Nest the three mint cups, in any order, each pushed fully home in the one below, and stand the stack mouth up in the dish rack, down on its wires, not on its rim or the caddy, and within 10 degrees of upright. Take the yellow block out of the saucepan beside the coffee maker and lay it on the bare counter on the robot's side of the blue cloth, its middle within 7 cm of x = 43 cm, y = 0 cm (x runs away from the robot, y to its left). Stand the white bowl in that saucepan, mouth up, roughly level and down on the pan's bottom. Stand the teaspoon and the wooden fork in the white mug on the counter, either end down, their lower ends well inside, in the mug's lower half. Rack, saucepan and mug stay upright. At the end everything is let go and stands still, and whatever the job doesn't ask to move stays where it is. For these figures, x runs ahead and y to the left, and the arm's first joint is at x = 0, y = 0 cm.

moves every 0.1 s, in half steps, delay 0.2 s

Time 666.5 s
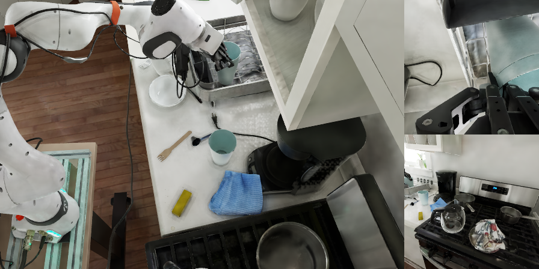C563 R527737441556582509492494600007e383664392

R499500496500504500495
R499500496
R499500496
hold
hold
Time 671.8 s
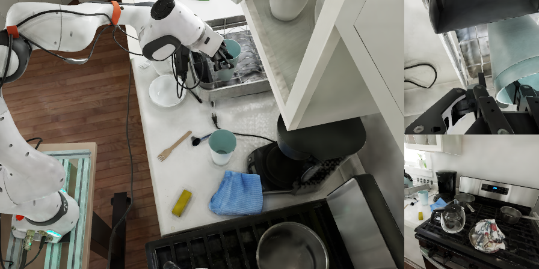C563 R527737444557581514493488599031e384663391

hold
R496478498
R493454498
R489430499
R482416500
R480418498
R482426494501504502500
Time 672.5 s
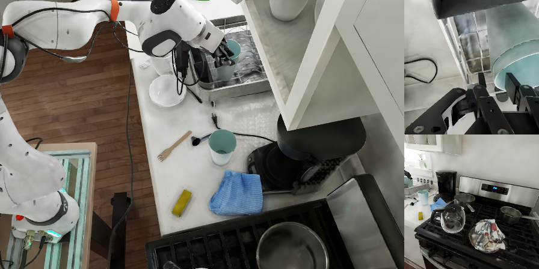C563 R527729443557581514492489599031e382663390

R482452478501508502500
R482474463503514503500
R479500437501520502500
R476520414501526502500
R477528421500524500500
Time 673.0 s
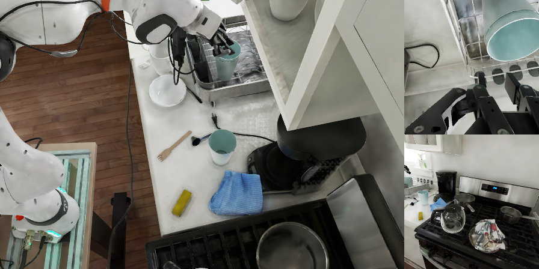C563 R526717441559580512496488599031e378661389

R476532414499526498500
R476534408497530497500
R476534395496534493500
R481530417496526493500
R480530413496528493500
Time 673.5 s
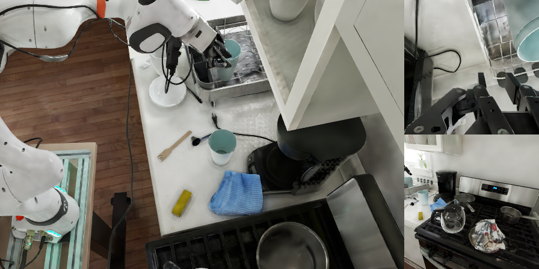C563 R522720428559581505510487599031e372661388

R481532407496530493500
R479534393496534493500
R482530412496526493500
R480532410496528493500
R477534405496530493500
